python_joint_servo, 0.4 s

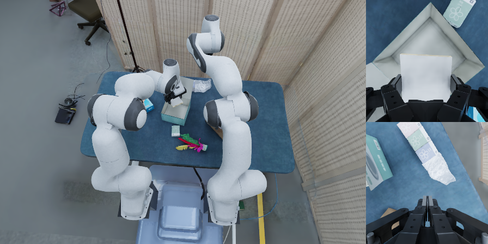R joints 13 39 -4 -64 3 102 -93, 728 -113 290, 0 0 -100, 84 -54 0, 1. L joints 3 19 -22 -118 6 135 80, 556 66 150, -3 -4 -100, -56 83 -2, 68. Camera -180 -25 1255, 46 2 -89, 6 -100 0
right.servo_j([0.230, 0.673, -0.069, -1.112, 0.045, 1.783, -1.620])
right.gripper.move(0.001)
left.servo_j([0.054, 0.332, -0.377, -2.060, 0.104, 2.351, 1.391])
left.gripper.move(0.068)

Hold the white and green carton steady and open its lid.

right.servo_j([0.230, 0.668, -0.067, -1.117, 0.044, 1.785, -1.618])
right.gripper.move(0.000)
left.servo_j([0.030, 0.298, -0.376, -2.121, 0.157, 2.392, 1.356])
left.gripper.move(0.028)
